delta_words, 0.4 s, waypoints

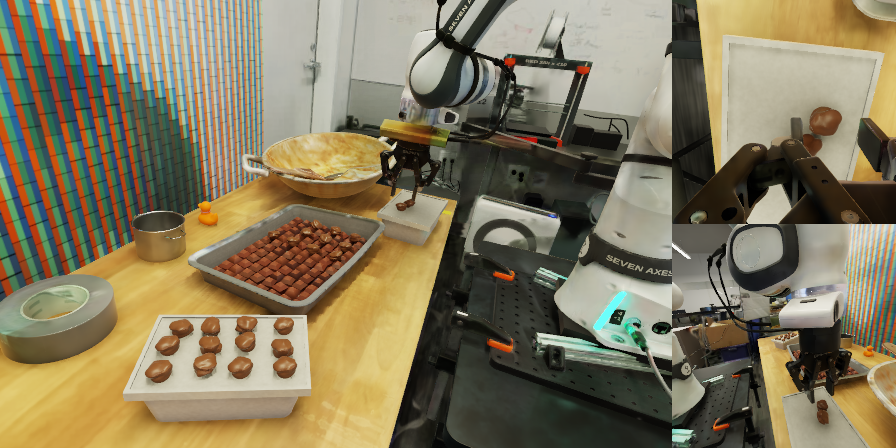R 191 311 844, -1 100 1, -94 -1 35, 42. Camera 414, 4 43 90, 100 -9 0

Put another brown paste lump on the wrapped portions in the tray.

R left 3 down 29 tipaway 0 close 2
